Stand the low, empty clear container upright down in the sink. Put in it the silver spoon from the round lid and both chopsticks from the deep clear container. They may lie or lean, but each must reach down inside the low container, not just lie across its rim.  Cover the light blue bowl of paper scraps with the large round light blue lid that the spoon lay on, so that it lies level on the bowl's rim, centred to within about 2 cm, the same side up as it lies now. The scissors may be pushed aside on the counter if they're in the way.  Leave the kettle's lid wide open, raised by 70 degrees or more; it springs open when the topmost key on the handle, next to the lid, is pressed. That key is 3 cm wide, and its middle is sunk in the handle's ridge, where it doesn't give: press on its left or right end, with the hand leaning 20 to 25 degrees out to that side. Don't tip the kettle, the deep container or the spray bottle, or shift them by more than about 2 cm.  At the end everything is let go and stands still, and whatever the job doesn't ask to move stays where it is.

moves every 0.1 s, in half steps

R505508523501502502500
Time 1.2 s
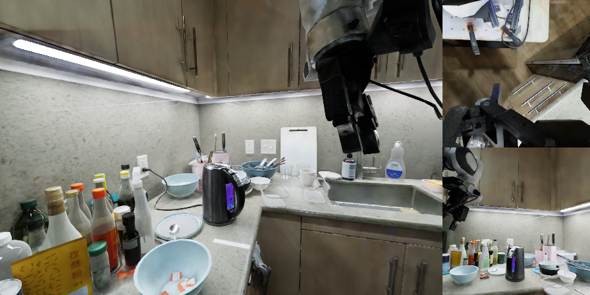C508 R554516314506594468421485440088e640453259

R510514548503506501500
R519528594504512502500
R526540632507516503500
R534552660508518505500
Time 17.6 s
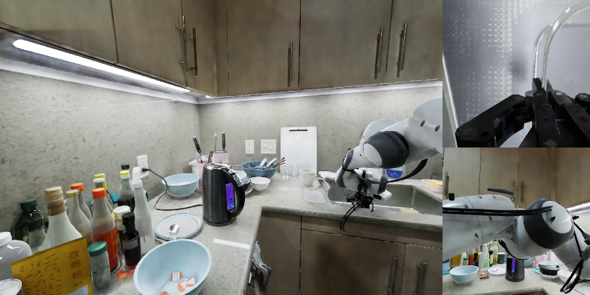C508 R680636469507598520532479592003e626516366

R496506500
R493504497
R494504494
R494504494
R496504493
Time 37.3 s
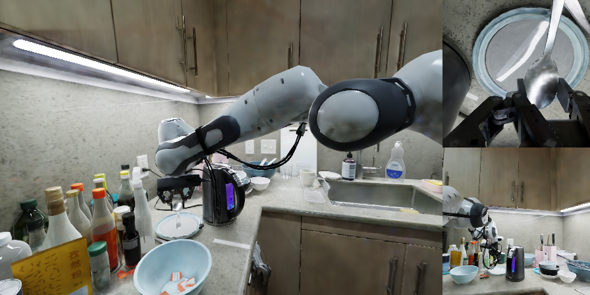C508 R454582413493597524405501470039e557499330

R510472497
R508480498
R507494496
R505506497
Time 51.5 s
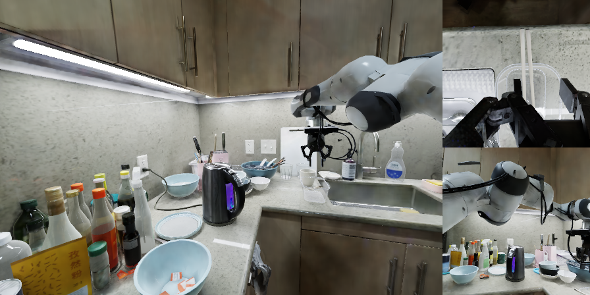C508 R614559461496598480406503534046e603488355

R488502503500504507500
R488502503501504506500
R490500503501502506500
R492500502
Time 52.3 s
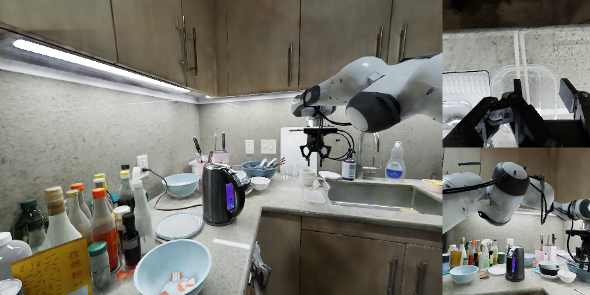C508 R612559461493598481407500536046e604488356

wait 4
R501518490500496500500
R502534480500492500500
R503562466500486500500
R504582456500480500500
R503586451500482500500
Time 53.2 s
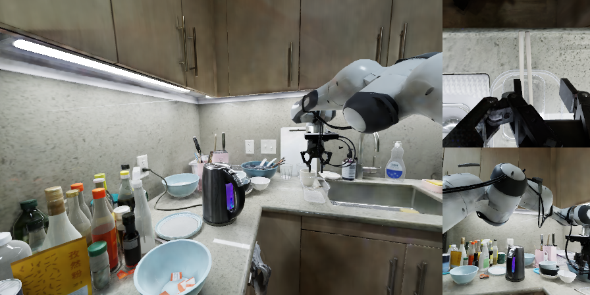C508 R613568459494598480405501532046e601488355

R502578450502484499500
R501568452503488501500
R501560455503490501500
R499548461503492501500
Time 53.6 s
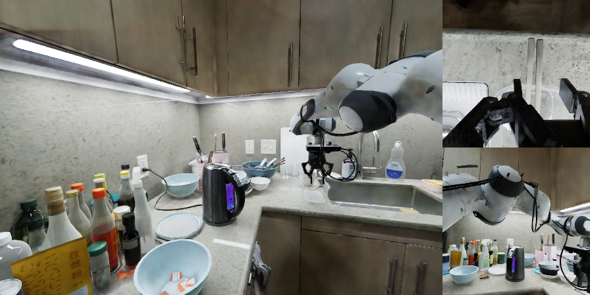C508 R614580455495598479404501528046e597488354

R497540464501494502500
R495524473501494502500
R492510479502494503500
R491500485504494502500
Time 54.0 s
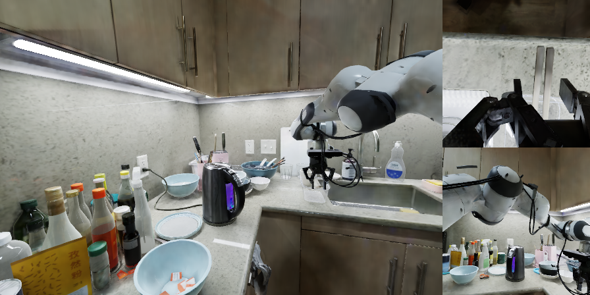C508 R614584453496598479404502528046e596487353

R490496487504496502500
R490496487504496502500
R491496485502496503500
R492498484
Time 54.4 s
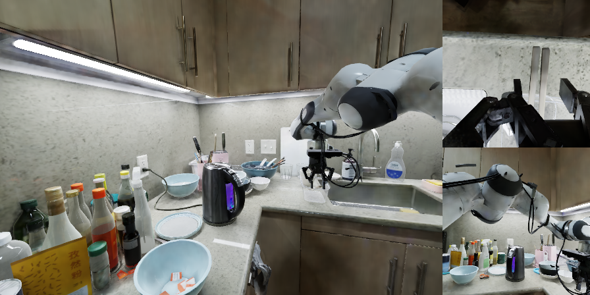C508 R613584453495598480404501527046e596486352

R500500484
R503502489
R506504494
R504504500
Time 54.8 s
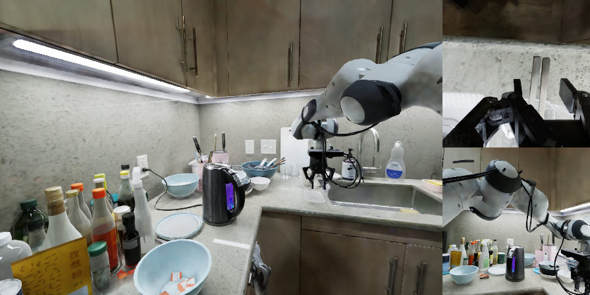C508 R613584451494598480403500526046e596484351

R504504502
R502502503
R502500503
R502500503
R502500503
R502500503
R502500503
R502500503
R502500503
R500500504502500499460
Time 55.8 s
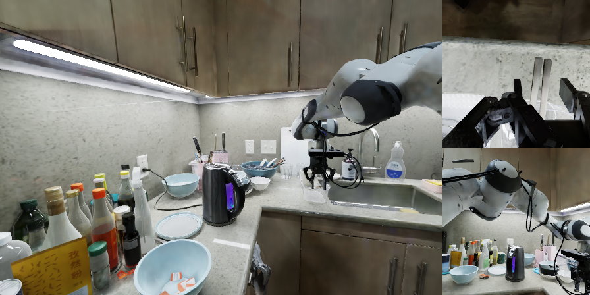C508 R613584451495598480403500526045e596484351

R500500504502500499460
R502500503500500500460
R501502502500500500466
R501502502500500500475
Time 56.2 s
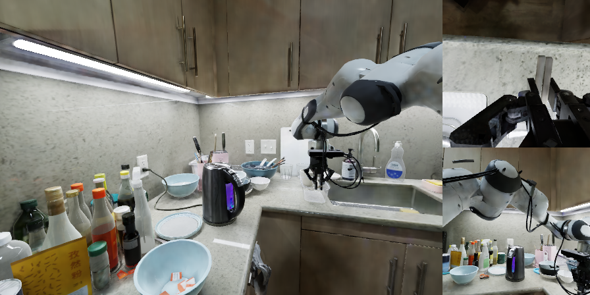C508 R613584451495598480403500526015e596484351

R501502502500500500484
R501502502500500500487
R501502502500500500487
R501502502500500500487
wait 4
R499478494
R497456488
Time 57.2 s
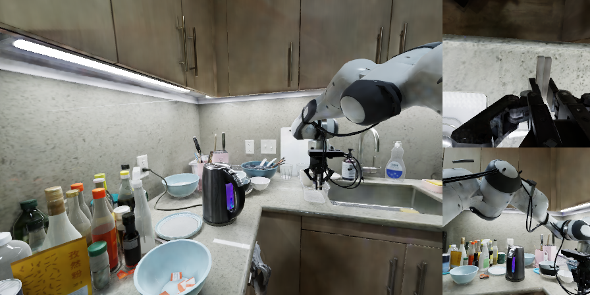C508 R613584451495598480403500526013e596484351

R495420484
R492386479
R501356478
R512338481
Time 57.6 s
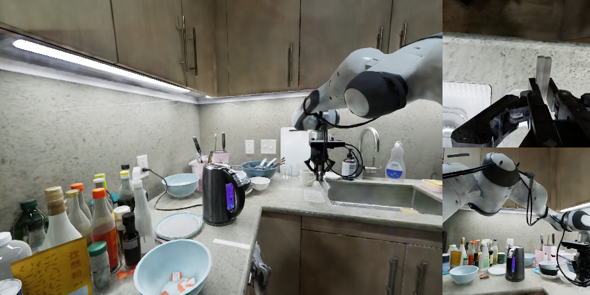C508 R614570452496598481403500524013e598480348

R549368496498482497490
R582402511499460494490
R615448524500446493490
R636478535499440491490
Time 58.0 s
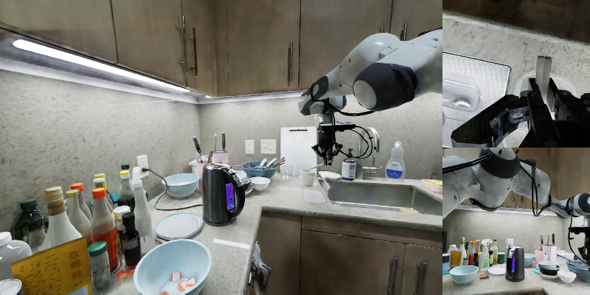C508 R624555454501599483401503510013e602477347

R645498534498440492490
R645508534499440491490
R640514527501436495490
R635518521504430495490
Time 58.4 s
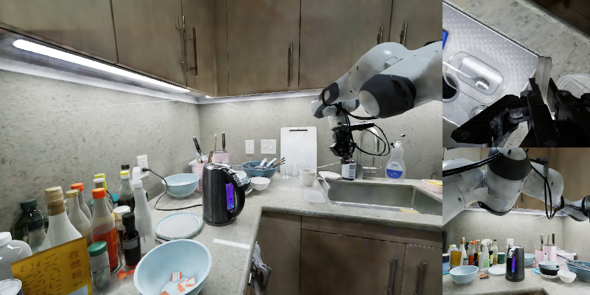C508 R647555458511598485402507480013e610480352

R637520513507428496490
R639522505508430498490
R641526494506430499490
R640528488505432501490
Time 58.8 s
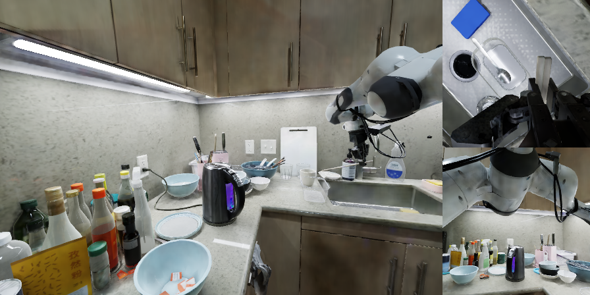C508 R671559461518598493416512448013e616481353

R639526486505432501490
R636524485508432502490
R631528488508430502490
R626534491508428502490
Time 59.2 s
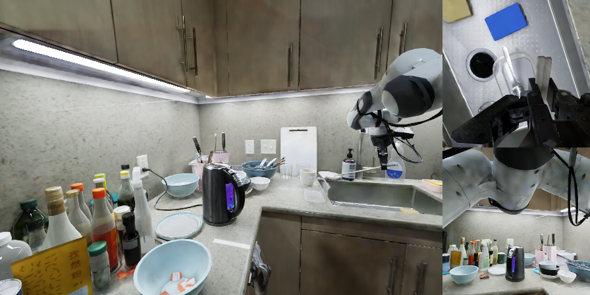C508 R699565459520598503442515420013e628482353

R607548496508430502490
R593562502508434502490
R571596513509454504490
R556622520508474505490
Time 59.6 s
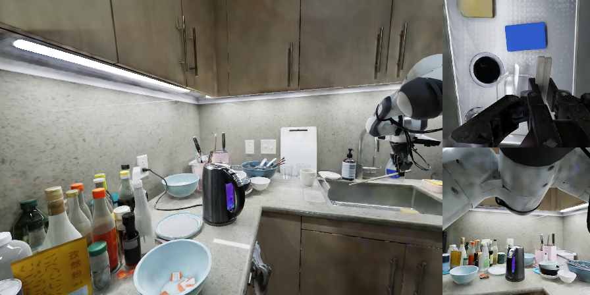C508 R716574457519598511467517407013e638486353

R533644527505488504490
R517654536504494502490
R504658542505496501490
R499658545507496503490
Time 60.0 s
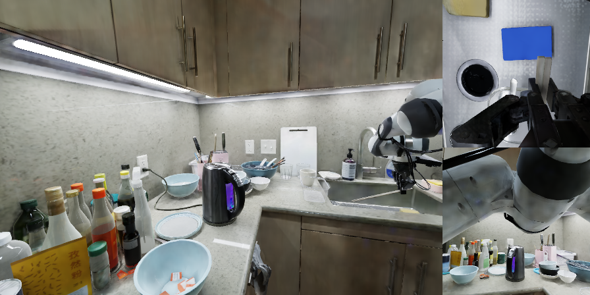C508 R720598459518598511470516406013e643498358

R501646544507498503490
R504632542507498503490
R506604536507500503490
R504582533508502502490
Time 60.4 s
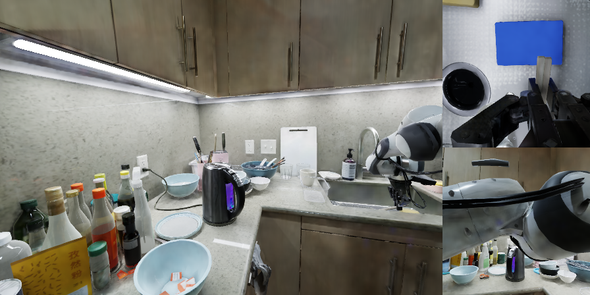C508 R720617461518598510472515405013e646512361

R502560529509502504490
R498548527509504504490
R496528524508504505490
R495512522507504503490
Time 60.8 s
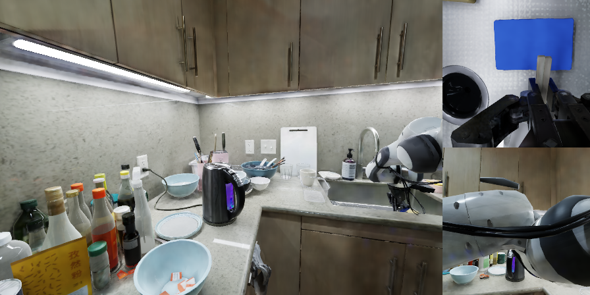C508 R721626462518598511473516405013e649520361

R494504518507504503490
R492502514505506504490
R493502511505506504490
R492500510505506504490
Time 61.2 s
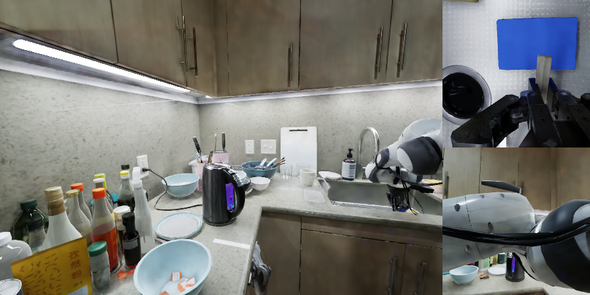C508 R721627463518598512473517405013e649522361

R494500509505504504490
R494498506
R498498504
hold
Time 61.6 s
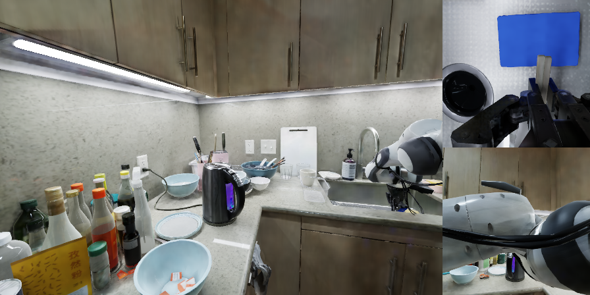C508 R720627464517598514471518406013e649522361

hold
hold
hold
hold
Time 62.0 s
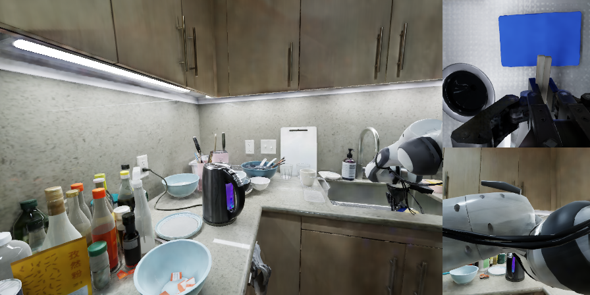C508 R720627465517598514471519406013e649522361

R499498498500500500519
R499498498500500500519
R499498498498500501519
R498498497498500501510
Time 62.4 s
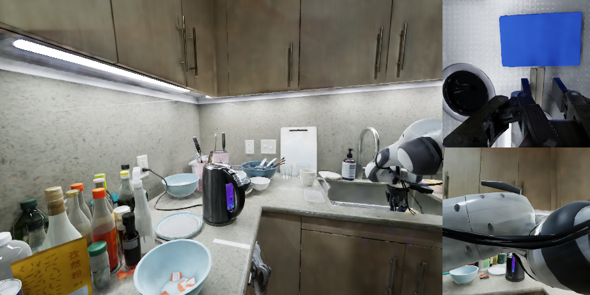C508 R720627465517598514471519406031e649522361

R494476494
R492456491
R479416485
R467382476
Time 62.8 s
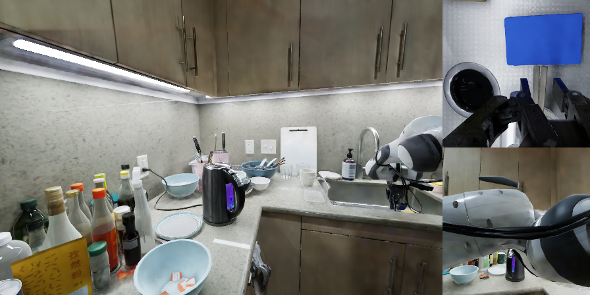C508 R721623466517597515471520407031e649520361

R443358467493504504500
R425344457487508510500
R407344447483514515500
R401346441480518517500
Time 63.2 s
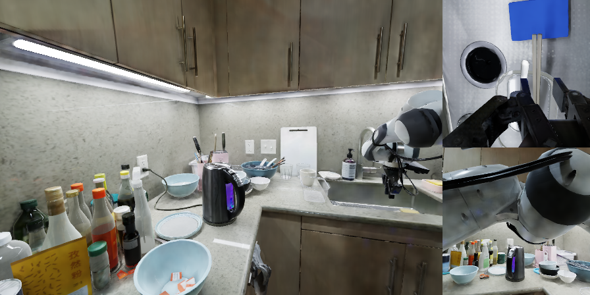C508 R711600466512598515466518408031e643502359

R399350437479520515500
R402354438479522515500
R410366440479520512500
R419378444481518511500
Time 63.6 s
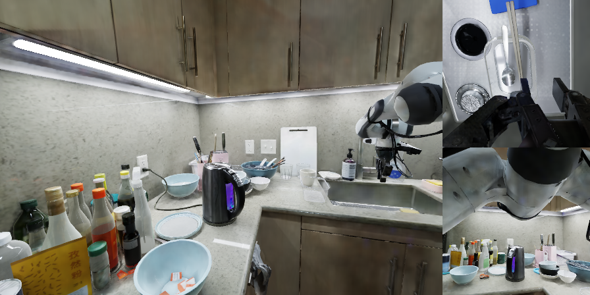C508 R697580463504600508457509410031e638489355

R441406449484514508500
R459432455484512505500
R481464460487508501500
R496486467489506497500
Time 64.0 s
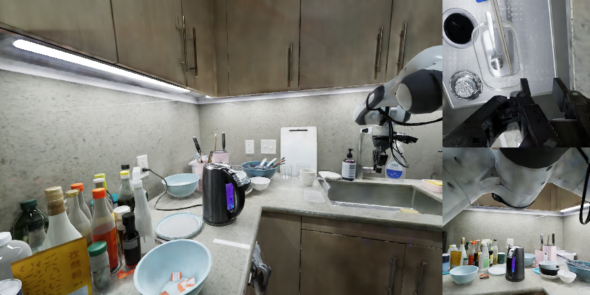C508 R688567460498600504452503412031e635482352

R504496472491504496500
R505500474492504495500
R506498475492502495500
R506496475492502495500
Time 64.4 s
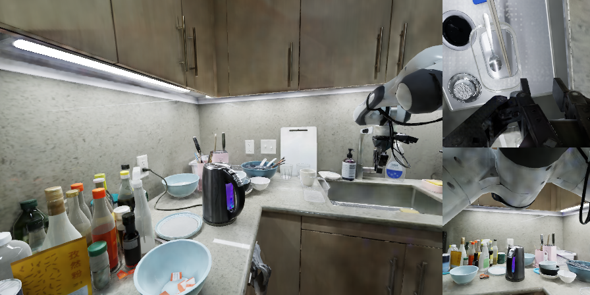C508 R689567459498600503451502413031e635482352

R504494479492502495500
R501494486
R498494492
R498496497
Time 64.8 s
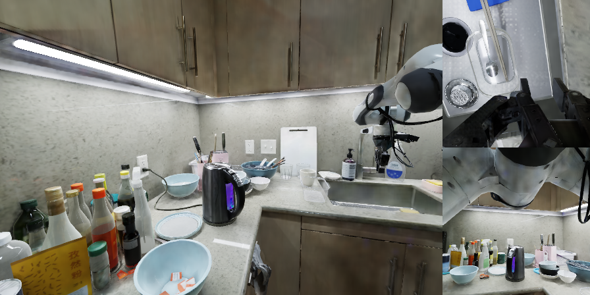C508 R689567457501600500450500413031e634481351

hold
hold
hold
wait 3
R478500490501504502500
